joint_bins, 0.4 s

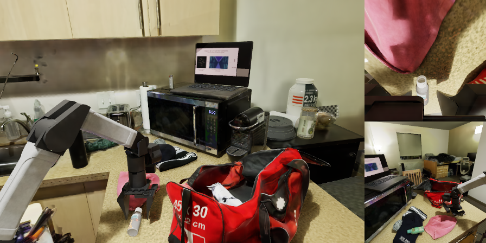R joints 9 132 93 -58 6 -37, 366 14 32, -9 -12 -99, 72 -69 2, 67. Camera 115 -529 561, 61 72 -34, 75 -65 -4

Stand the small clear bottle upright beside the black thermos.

128 131 125 134 128 128 232
